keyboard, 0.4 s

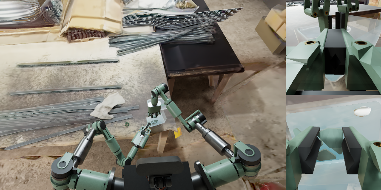R 62 1268 620, 2 100 -1, 99 -2 16, 24. L 17 1241 534, 46 12 88, 89 -1 -46, 0. Camera 1321, -2 84 55, 100 2 0

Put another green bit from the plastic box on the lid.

R> r22 w1 x6
